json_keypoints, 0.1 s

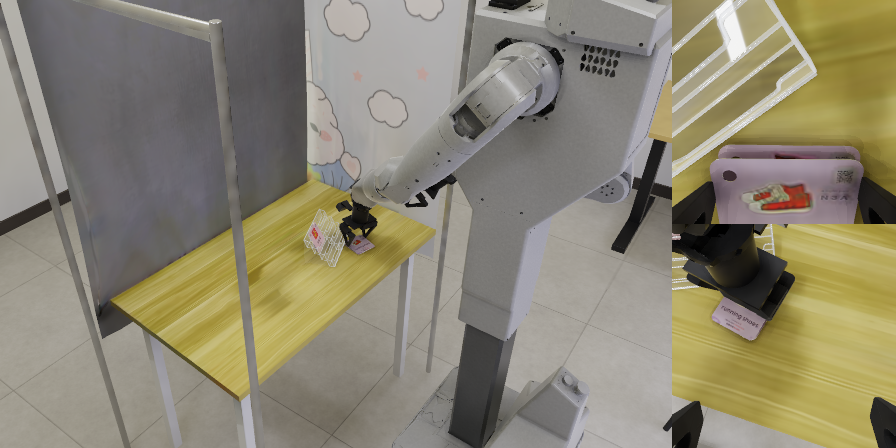R 408 -183 204, 67 18 -72, 28 -96 1, 89. L 561 -84 22, 12 0 -99, -23 -97 -3, 78. Base. Head 0 58. Camera -472 1383 1312, 50 -66 -56, -79 -61 0
{"right": {"points": [328.0, -204.7, 290.8, 393.3, -130.5, 203.7, 423.4, -235.3, 205.2]}, "left": {"points": [546.1, -84.6, 141.5, 549.8, -131.9, 20.9, 572.0, -36.3, 24.0]}, "base": [0.0, 0.0, 0.000], "head": [0.000, 1.008]}

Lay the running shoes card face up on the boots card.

{"right": {"points": [328.0, -204.7, 290.8, 393.2, -130.2, 203.6, 423.5, -235.9, 205.2]}, "left": {"points": [548.1, -83.2, 142.1, 552.2, -129.6, 21.4, 573.9, -35.2, 24.7]}}
